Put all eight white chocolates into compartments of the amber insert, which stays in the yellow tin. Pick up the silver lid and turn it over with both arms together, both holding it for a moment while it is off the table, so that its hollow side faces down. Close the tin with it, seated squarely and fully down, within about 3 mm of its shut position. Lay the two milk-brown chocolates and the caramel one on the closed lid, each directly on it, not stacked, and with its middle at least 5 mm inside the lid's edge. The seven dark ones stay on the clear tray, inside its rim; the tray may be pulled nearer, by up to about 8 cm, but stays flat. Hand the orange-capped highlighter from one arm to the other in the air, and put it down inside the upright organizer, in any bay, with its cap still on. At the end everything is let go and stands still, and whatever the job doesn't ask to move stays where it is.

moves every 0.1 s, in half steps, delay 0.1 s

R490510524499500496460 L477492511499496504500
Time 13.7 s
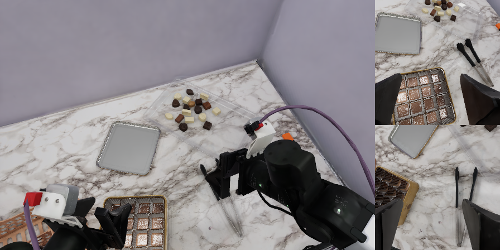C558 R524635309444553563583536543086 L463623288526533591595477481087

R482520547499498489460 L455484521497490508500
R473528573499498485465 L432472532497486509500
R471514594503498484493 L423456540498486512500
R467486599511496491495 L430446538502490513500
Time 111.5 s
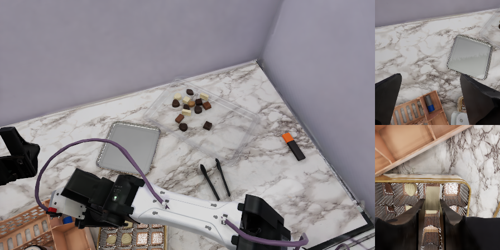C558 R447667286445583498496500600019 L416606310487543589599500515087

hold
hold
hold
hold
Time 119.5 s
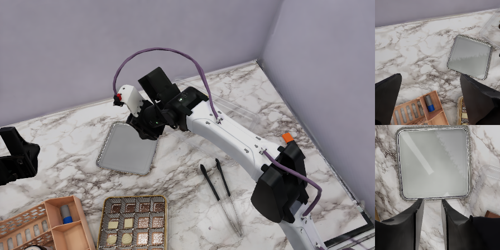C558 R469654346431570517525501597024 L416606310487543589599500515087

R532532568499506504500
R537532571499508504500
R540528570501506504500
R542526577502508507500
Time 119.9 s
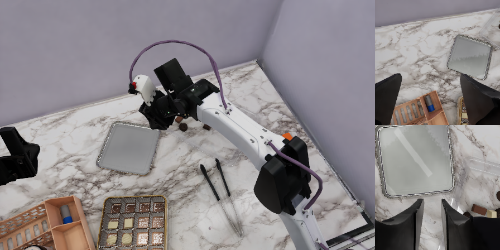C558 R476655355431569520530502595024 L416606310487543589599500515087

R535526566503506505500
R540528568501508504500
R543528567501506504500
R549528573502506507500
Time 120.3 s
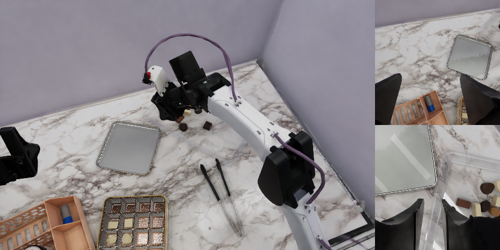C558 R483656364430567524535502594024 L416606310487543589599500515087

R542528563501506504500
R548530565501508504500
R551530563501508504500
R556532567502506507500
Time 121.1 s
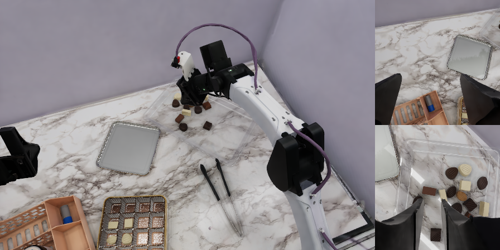C558 R499657380430563533544502590024 L416606310487543589599500515087

R549530554501506504500
R558532555501506504500
R560530554503506505500
R566530554502506507500
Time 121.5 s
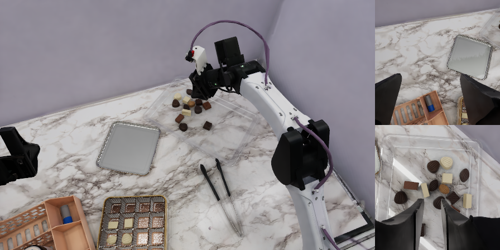C558 R509658389430561537548502588024 L416606310487543589599500515087

R556530546503506505500
R556544548501506504500
R549554544499506504500
R542562539
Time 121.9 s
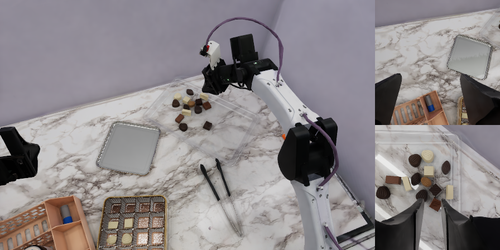C558 R519659395430558542552501585024 L416606310487543589599500515087

R539560536499504504500
R526556530
R511550523499500502500
R499556515
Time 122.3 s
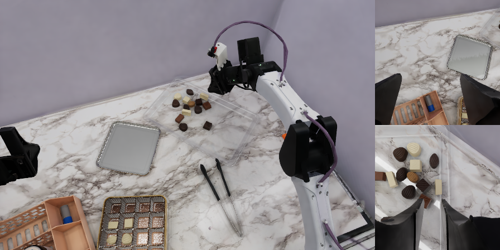C558 R524663400431557544554501584024 L416606310487543589599500515087

R497566508494498500500
R497564508494498500500
R497552508
R497548508
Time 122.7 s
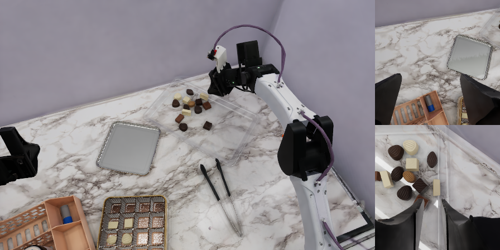C558 R524668400431558543554502584024 L416606310487543589599500515087

R497552508
R498552506
R499550502494498500500
R500546500492498499500
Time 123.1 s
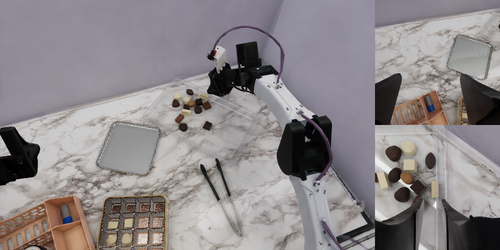C558 R524669401431557544554501584024 L416606310487543589599500515087

R500542500494498500500
R500540500494498500500
R500536500
R500532500
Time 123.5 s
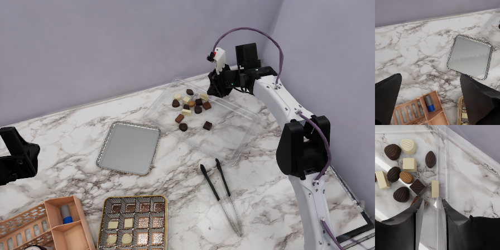C558 R523671401430557543554502584024 L416606310487543589599500515087

R502522501
R502504501
R501490503
R501488503
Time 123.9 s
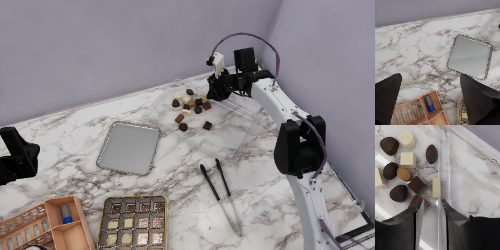C558 R523676401430559541553504584024 L416606310487543589599500515087

R502492501
R503500497
R503502497
R503500497
R503500497
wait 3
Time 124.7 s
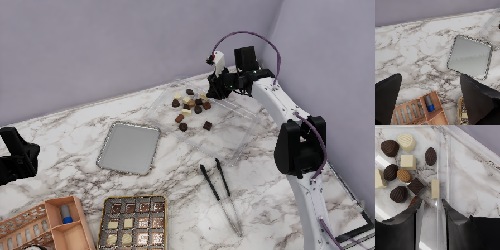C558 R523675401430558542553504584024 L416606310487543589599500515087

hold
R495512503503498499500
R490520505504498499500
R487528508506496500500
R485528508506496502500
R482530509506496502500
R480536508506496502500
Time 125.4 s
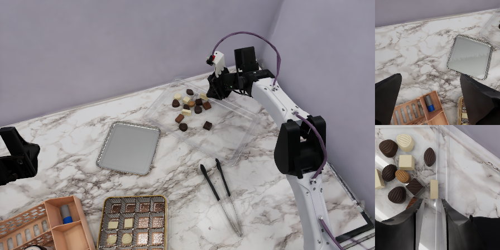C558 R523675402430557542553502585024 L416606310487543589599500515087

R478544508504496501500
R479550506504494501500
R480546504
R482542504
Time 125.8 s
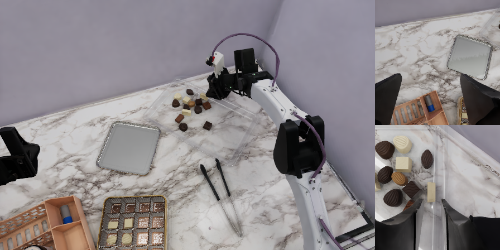C558 R523677403429556543553501585024 L416606310487543589599500515087

R480536504
R480530504
R482524504
R484518505
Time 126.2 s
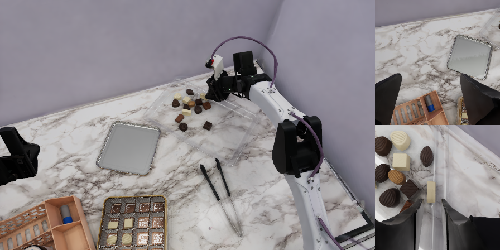C558 R523680403429556542552501585024 L416606310487543589599500515087

R484514505
R484514505
R484514505
R484514503
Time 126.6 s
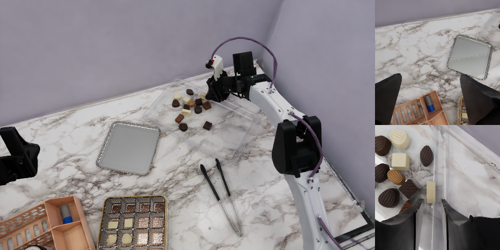C558 R523680404429556543552501585024 L416606310487543589599500515087

R487508502
R489500503
R495496503
R501494504
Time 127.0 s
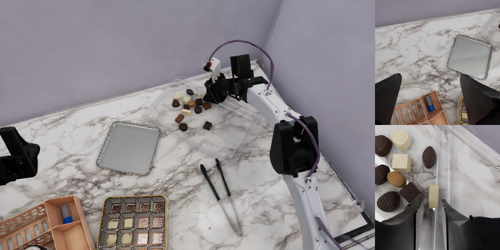C558 R521683403428556542551501586024 L416606310487543589599500515087

R503492503
R503492503
R503494503
R504494501
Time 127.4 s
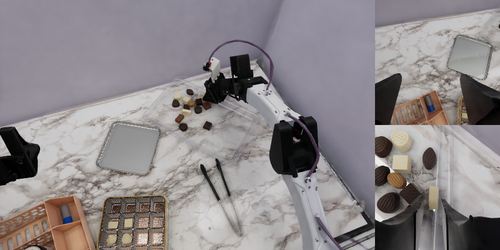C558 R520682404428555542551501586024 L416606310487543589599500515087

R504496501
R504498501
R504498501
R504496501
R502496501
R502496501
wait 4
R500496500500500500482
R500498500500500500482
R500496500500500500487
R500496500500500500493
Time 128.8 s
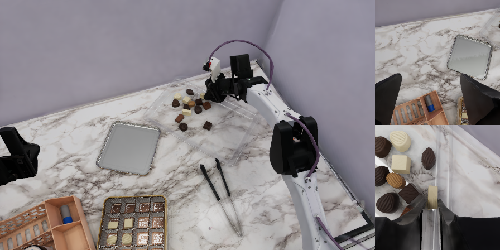C558 R520682404428555542551500586013 L416606310487543589599500515087

R500498500500500500493
R500498500500500500493
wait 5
R503472497502500501490
R506444496504500501490
R502416488506500502490
R496386482509500503490
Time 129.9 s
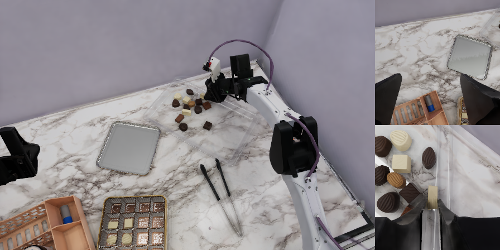C558 R521682403428556542551501586013 L416606310487543589599500515087

R477382463509498503490
R461402445508496503490
R449438432500496500490
R437470424499494497490
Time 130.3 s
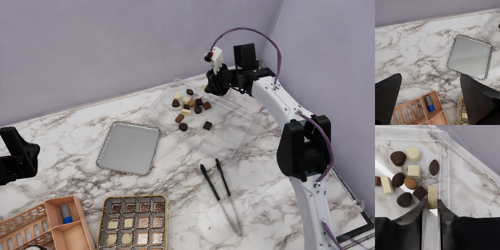C558 R519667400428554544550497586013 L416606310487543589599500515087

R436488422495496496490
R441488419494498498490
R460478444
R461468445502502501490
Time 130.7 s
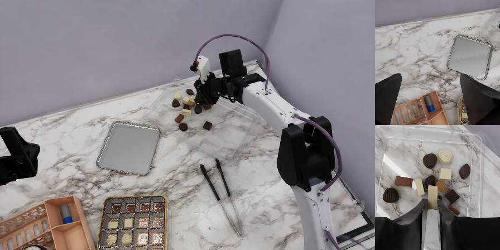C558 R511667388428558538546499589013 L416606310487543589599500515087

R462464443504500501490
R457470427500500500490
R461474441
R458474437499500502490
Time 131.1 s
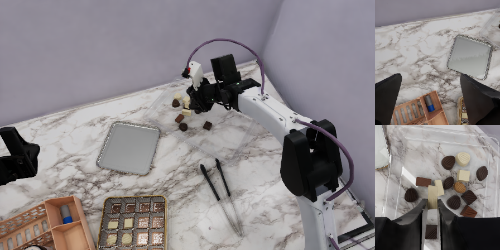C558 R505665379429560536544499590013 L416606310487543589599500515087

R463478435500500500490
R465482421498500499490
R471480435
R466476432500500500490
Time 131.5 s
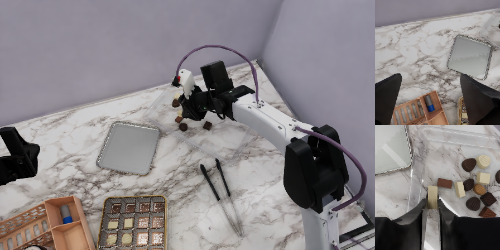C558 R498663368429562533541499591013 L416606310487543589599500515087

R468476432500500500490
R468484418498500499490
R474486432
R473486430498500499490
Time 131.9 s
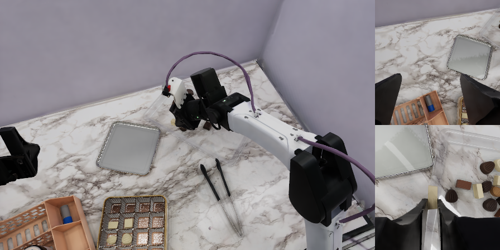C558 R493660357429564531538498592012 L416606310487543589599500515087

R473486430498500499490
R473490417496498499490
R475492429
R476492427498498499490
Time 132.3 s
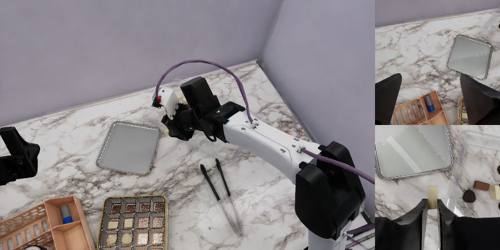C558 R488659347430565528535498594012 L416606310487543589599500515087

R479496425498498499490
R479500413497496497490
R478498427
R476496427497496501490
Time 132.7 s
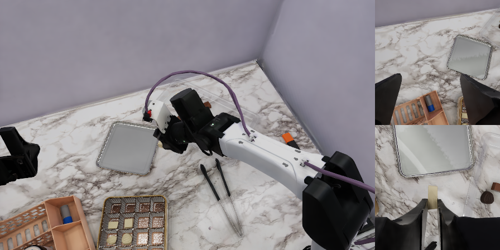C558 R484658336430567524531498595012 L416606310487543589599500515087

R480500426496496499490
R480504413496494499490
R482502429
R482502422496494499490
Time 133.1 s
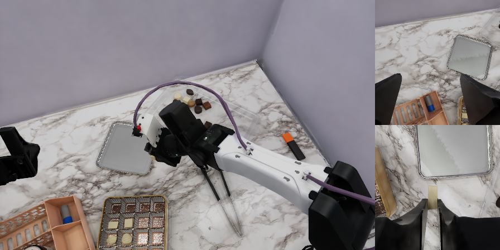C558 R481657327430568521527497596012 L416606310487543589599500515087

R483504425498494499490
R480506413496492499490
R487508426496492499490
R485506425498492499490
